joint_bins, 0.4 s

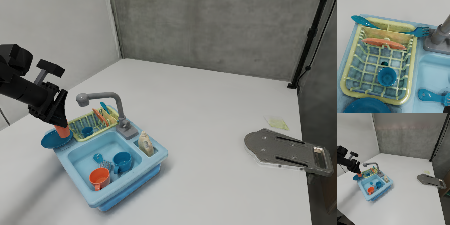R joints 21 128 101 -31 20 27, 506 148 189, 60 -15 -79, -22 -97 2, 38. Camera 192 -371 565, 74 35 -58, 40 -92 -4

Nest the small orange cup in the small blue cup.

127 141 138 131 129 127 115
